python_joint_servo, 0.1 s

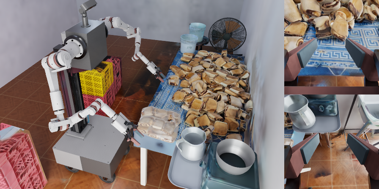R joints 114 -63 -71 -102 31 85 -10, 642 -532 308, 75 0 -66, 0 -100 0, 57. L joints -99 -31 166 -126 29 65 -95, 542 397 165, 74 0 -67, 0 -100 0, 60. Torso joints 629. Base. Head 0 52. Camera 986 -1498 1324, -27 78 -56, 95 32 0
right.servo_j([1.982, -1.107, -1.248, -1.786, 0.545, 1.476, -0.181])
right.gripper.move(0.057)
left.servo_j([-1.723, -0.540, 2.890, -2.195, 0.508, 1.143, -1.656])
left.gripper.move(0.060)
torso.move(0.629)
base.move(0.000, 0.000, 0.000)
head.move(0.000, 0.908)

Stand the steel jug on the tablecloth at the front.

right.gripper.move(0.058)
left.gripper.move(0.061)
base.move(0.010, 0.001, 0.000)
head.move(0.000, 0.906)
